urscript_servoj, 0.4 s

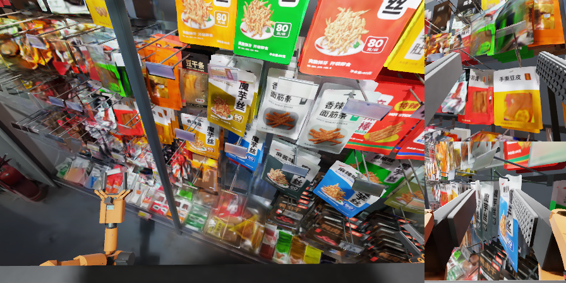R joints 75 -58 -59 -41 145 94 -126, 284 -597 127, 85 49 19, 50 -87 1, 39. L joints -101 -92 131 -12 -38 -106 10, 537 385 92, 81 1 59, 1 -100 0, 72. Torso joints 17. Base. Camera 53 -1 763, 70 -1 -71, -1 -100 0
servoj([1.3106, -1.0095, -1.0343, -0.7237, 2.5345, 1.6445, -2.1989]) # right
rq_move(118) # right
servoj([-1.7576, -1.6036, 2.2864, -0.2097, -0.6583, -1.8471, 0.1777]) # left
rq_move(0) # left
set_torso([0.017])
set_base([0.000, 0.000, 0.0000])

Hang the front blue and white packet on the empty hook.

servoj([1.3055, -1.0241, -0.9934, -0.7278, 2.5032, 1.6566, -2.1904]) # right
rq_move(113) # right
